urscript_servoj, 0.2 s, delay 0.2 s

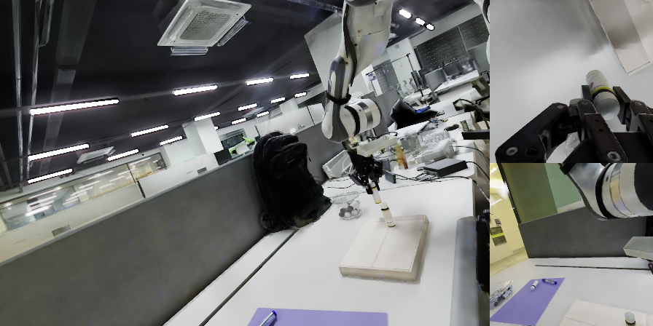R joints -43 30 2 -115 1 146 -11, 460 -402 118, 2 -1 -100, 53 85 0, 24. Camera 128 487 425, 70 -71 -5, -67 -64 -39
servoj([-0.7521, 0.5236, 0.0342, -2.0143, 0.0107, 2.5519, -0.1882])
rq_move(183)

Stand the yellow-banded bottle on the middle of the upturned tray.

servoj([-0.6760, 0.2652, 0.0295, -2.2289, 0.0091, 2.4827, -0.0172])
rq_move(254)
